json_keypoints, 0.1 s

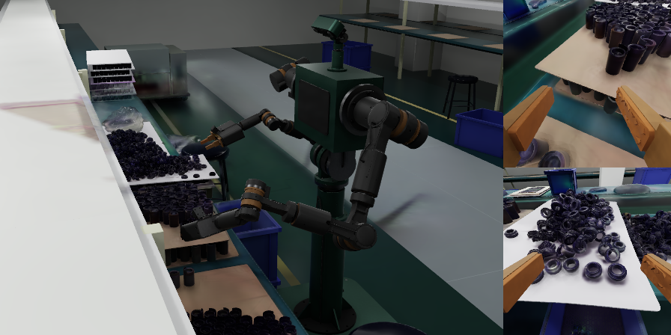R 352 -424 86, 93 1 -36, 0 -100 -3, 72. L 604 311 81, 32 -82 -48, -93 -36 -1, 45. Camera 949 1737 802, -32 -88 -34, -94 35 0
{"right": {"points": [240.3, -425.0, 129.8, 352.2, -378.2, 87.4, 352.0, -470.1, 84.9]}, "left": {"points": [564.9, 408.6, 137.9, 573.4, 298.8, 80.2, 634.1, 322.4, 81.0]}}

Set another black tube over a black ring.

{"right": {"points": [240.5, -425.0, 130.1, 352.3, -378.0, 87.5, 352.1, -469.9, 85.1]}, "left": {"points": [587.9, 391.2, 143.0, 574.2, 281.8, 85.3, 638.9, 293.0, 86.1]}}
